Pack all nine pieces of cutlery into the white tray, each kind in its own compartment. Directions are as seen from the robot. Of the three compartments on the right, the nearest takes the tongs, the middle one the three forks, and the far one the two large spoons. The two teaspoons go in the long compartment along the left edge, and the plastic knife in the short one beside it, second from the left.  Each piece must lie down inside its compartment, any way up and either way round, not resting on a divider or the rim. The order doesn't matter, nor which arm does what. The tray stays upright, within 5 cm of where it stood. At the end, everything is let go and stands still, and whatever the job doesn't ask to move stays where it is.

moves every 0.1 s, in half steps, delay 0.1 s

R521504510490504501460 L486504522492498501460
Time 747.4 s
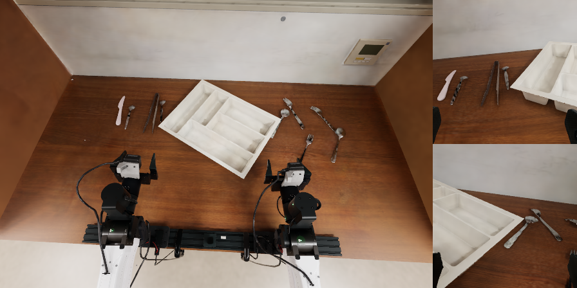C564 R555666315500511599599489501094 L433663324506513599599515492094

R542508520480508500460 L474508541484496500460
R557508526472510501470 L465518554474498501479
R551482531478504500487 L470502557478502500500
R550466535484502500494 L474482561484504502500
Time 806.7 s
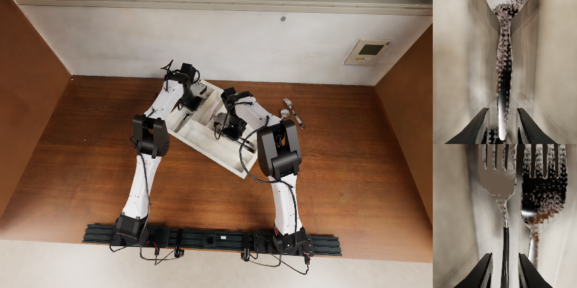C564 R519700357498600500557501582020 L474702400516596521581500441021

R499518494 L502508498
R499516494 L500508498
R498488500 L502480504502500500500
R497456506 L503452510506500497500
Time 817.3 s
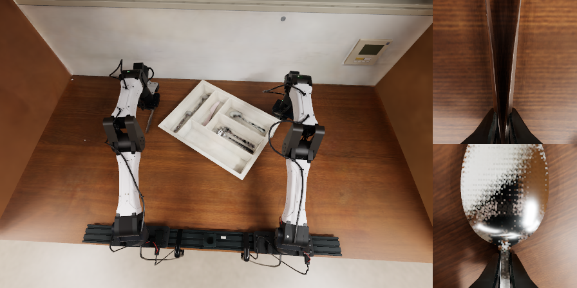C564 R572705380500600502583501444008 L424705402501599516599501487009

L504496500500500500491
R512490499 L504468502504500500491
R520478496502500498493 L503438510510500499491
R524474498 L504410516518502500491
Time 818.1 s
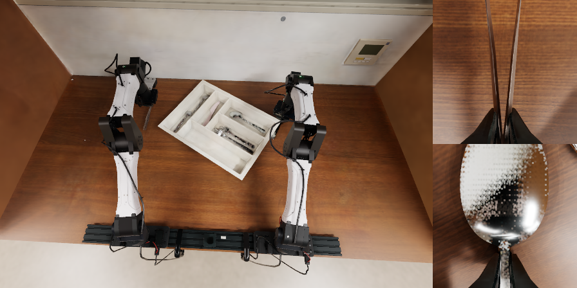C564 R574704378500600500584500446008 L424694401501598519599501487009

R537440492508504499493 L537416484510478501491
R535420492512504499493 L552432481508474501491
R528394501520504496493 L566440473510474503491
R521370510526502495493 L567444471510472503491
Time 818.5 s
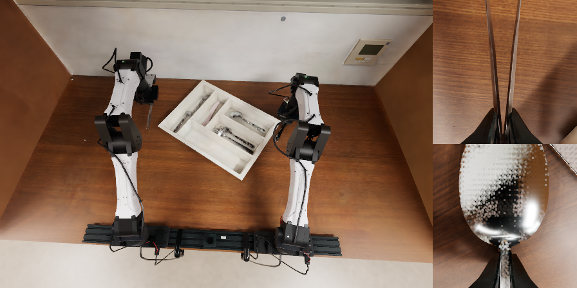C564 R578704374499600496583498445008 L429687396500598519600500497009

R508360517530486495493 L561454466510470503491
R500364520531472493493 L557460466510468503491
R486378522527460493493 L555464466508468501491
R472392517523454494493 L555464468508468501491
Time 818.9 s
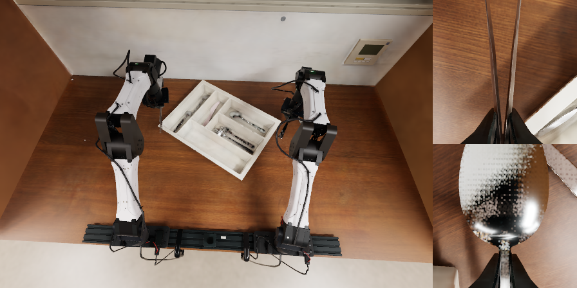C564 R579693374500600502587500451008 L440685389497598517599501510009

R460408520521450494493 L557464470510468501491
R446412522521448494493 L557464468512468503491
R440414518519446492493 L559464468512468503491
R441420514517446492493 L557464468512468501491
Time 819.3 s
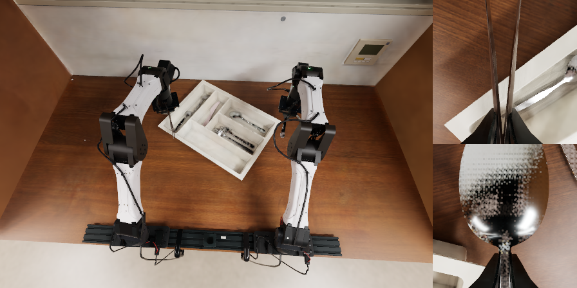C564 R573689375500600504596501472008 L449685381494599515597502524009

R443426512517448494493 L557466468512466501491
R445432512516448494493 L555466468510466501491
R445432514517448494493 L557468468510466501491
R443432516517448494493 L557470464510468501491
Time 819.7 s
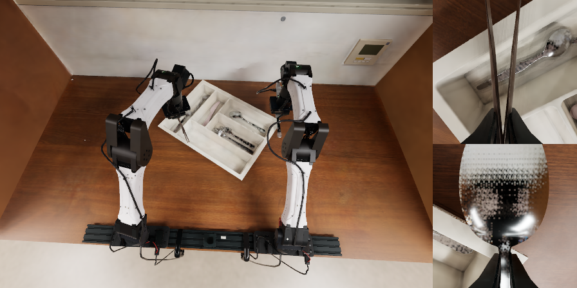C564 R564688375500600503600500499008 L459684375492599514593502538009

R443432516517448494493 L556470462510468501491
R444432518518448496493 L554470460510468499491
R444432518520450496493 L554470462510466499491
R442432522522450498493 L554470462508466499491
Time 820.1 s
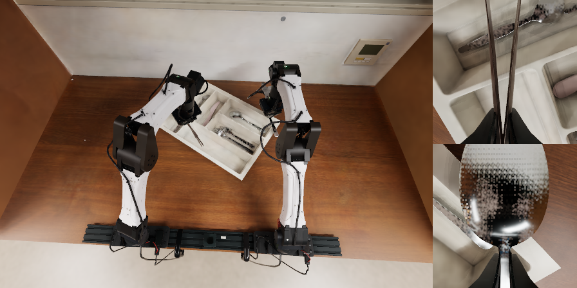C564 R556688375500600503597499525008 L469684367490599512586503550009

R442436520520448498493 L556470462510466499491
R440436520520448498493 L559472466510468499491
R440436522522448498493 L559472466512468499491
R440440524522448500493 L561472466512468499491
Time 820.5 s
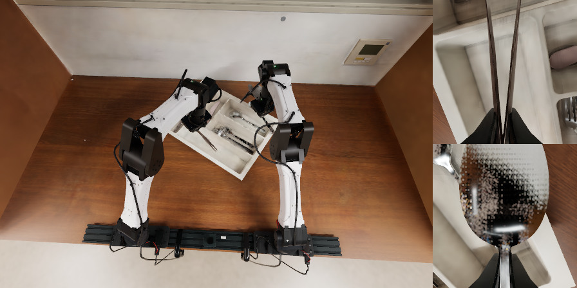C564 R547687376500600504587498548008 L479684359488599509578504562009

R440446520520448500493 L561474468512468497491
R442446524520450500493 L561476470512468497491
R456448523520464502493 L545476487512474497491
R460458522518466502493 L541482492512476497491
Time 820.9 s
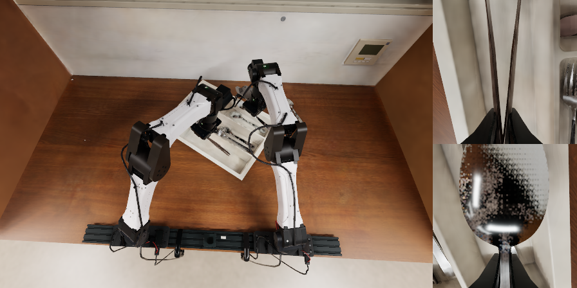C564 R539685377500600507573496568008 L487683351486599508569504573009

R465470516512468501493 L538492494510480497491
R463474514512470501493 L539498488508482497491
R465474516512476503493 L535498492506486499491
R475482513508484503493 L524508500504492500491
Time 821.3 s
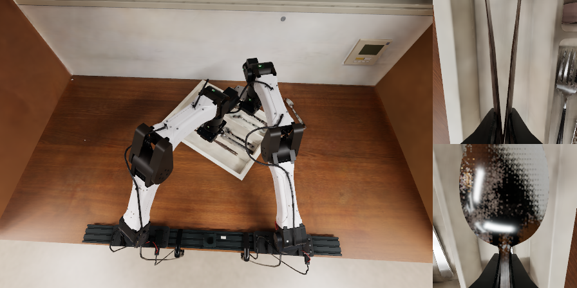C564 R535684378499600508562494578008 L492682348487599509561501579009

R485490514508492503493 L517514506504496500491
R489492513506496503493 L513522507
R491492509506496503493 L511526505
R491494509506498503493 L506532501
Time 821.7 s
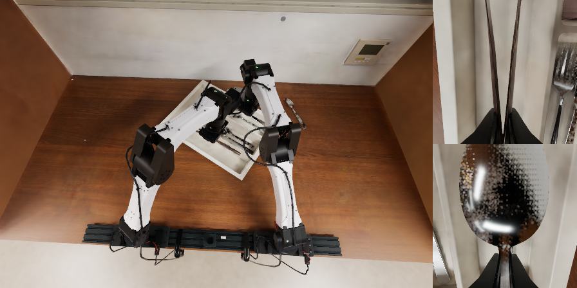C564 R534686378499600508558494581008 L493683348487599510558500581009

R491496509504498502493 L506532499
R493486509506498501493 L506530499
R491480513508498503493 L506524499
R491476509508498503493 L506520501
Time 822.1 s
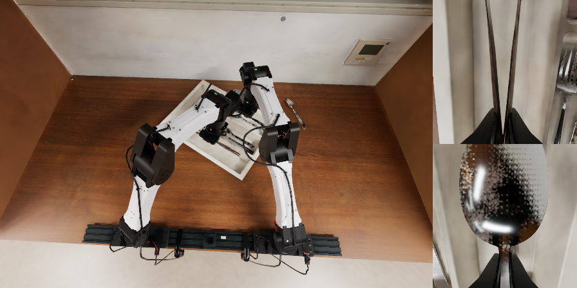C564 R534689378499600506558495581008 L493685348487599509558500581009

R489476511508498503493 L506518501
R491476509508498503493 L506518501
R491474511508500503493 L506518501
R491474511508500503493 L506518501
R491474511508500503493 L504514500
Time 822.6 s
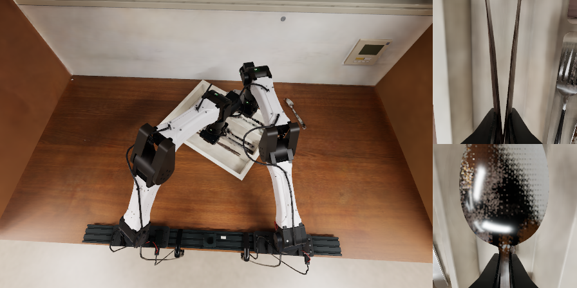C564 R534689378499600507558495582008 L494686348487599509558500581009

R491480509506500503493 L504506500
R494486505
R496492502
hold
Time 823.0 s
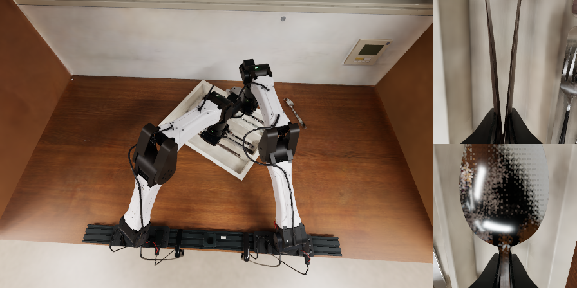C564 R533687380499600510557493582008 L494688348486599509559501581009

hold
hold
hold
R493514493494500503493
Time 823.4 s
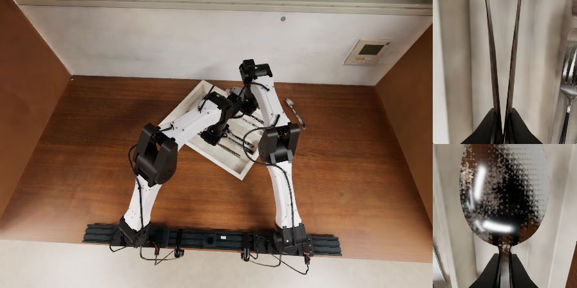C564 R533687380498600510557493582008 L494688348486599509559501581009

R487530487488500503493
R487558487484500502493
R490586497484500502493
R494578499486500501493
R498558502492502501493
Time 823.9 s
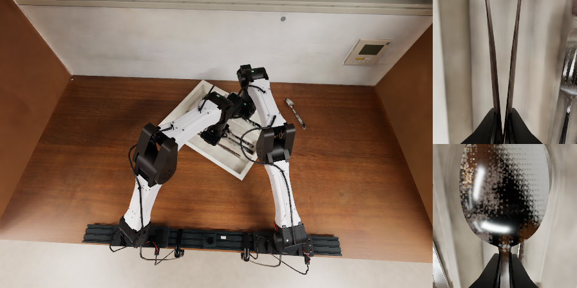C564 R532695377498600501557500582008 L494688348486599509559501581009

R499536506
R499518506502502502514
R502514496498502500514
R500494498500502502511
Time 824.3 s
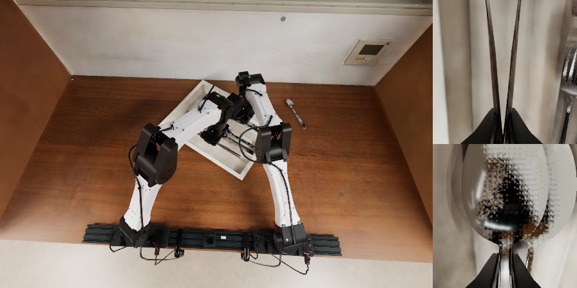C564 R531703378499600499557502582015 L494688348486599509559501581009

R500486502
R500486502
R500486502
R499462508508502503500
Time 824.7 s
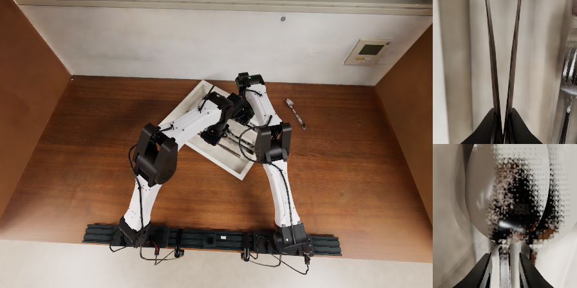C564 R531703377499600498557503582021 L494688348486599509559501581009

R499436514512502503500
R499410514519500504500
R498394518522500504500
R509402513521508506526
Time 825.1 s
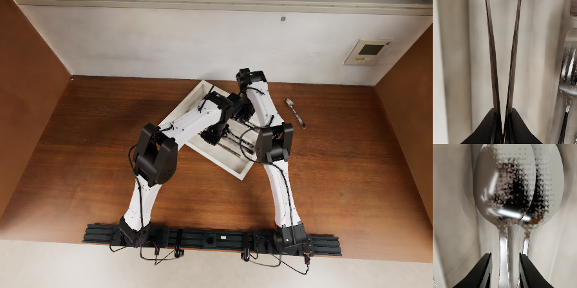C564 R531696378497600503557499582021 L494687348486599509559501581009

R521414512519514506526
R543436512513520507512
R562454512509522507500
R582478516505524508500
